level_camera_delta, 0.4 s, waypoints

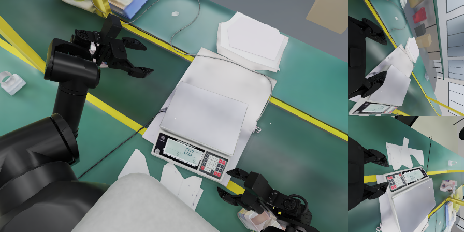R 175 781 57, -50 78 37, 59 0 81, 57. L -82 653 469, 78 58 24, 29 1 -96, 92. Camera 884, 0 93 36, 100 0 0

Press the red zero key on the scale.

R491524513501500500443 L500500500500500500499
